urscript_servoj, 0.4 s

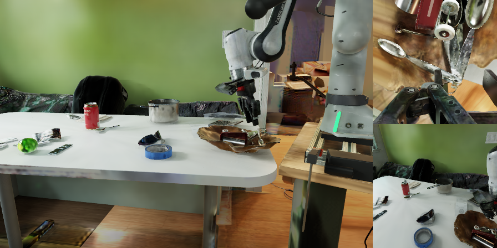R joints 1 1 24 -158 -6 146 165, 290 127 92, -20 -15 -97, 70 -71 -3, 51. Camera -30 1141 352, 51 -83 -25, -85 -52 0
servoj([0.0239, 0.0248, 0.4109, -2.7661, -0.1083, 2.5530, 2.8853])
rq_move(109)

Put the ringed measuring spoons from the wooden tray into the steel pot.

servoj([0.0999, 0.1160, 0.3215, -2.7346, -0.1122, 2.6073, 2.8837])
rq_move(111)
